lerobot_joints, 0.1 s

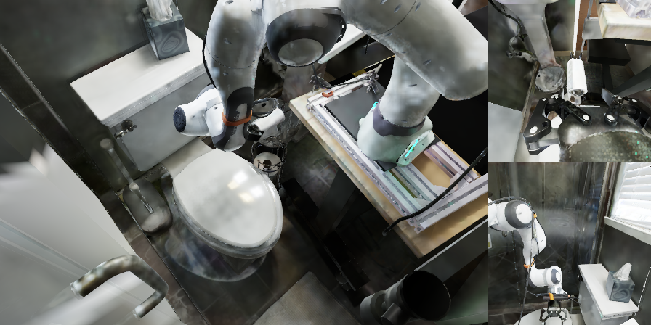R joints -18 56 -18 -114 -20 126 -22, 225 -327 282, -77 -9 -63, -12 99 1, 91. Camera 601 274 1161, -26 -46 -85, -87 48 0
{"j1.pos": -18.0, "j2.pos": 55.6, "j3.pos": -18.0, "j4.pos": -113.7, "j5.pos": -20.3, "j6.pos": 126.2, "j7.pos": -22.0, "grip.pos": 100}

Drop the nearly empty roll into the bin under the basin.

{"j1.pos": -19.0, "j2.pos": 57.6, "j3.pos": -18.8, "j4.pos": -114.8, "j5.pos": -21.6, "j6.pos": 130.6, "j7.pos": -21.7, "grip.pos": 100}
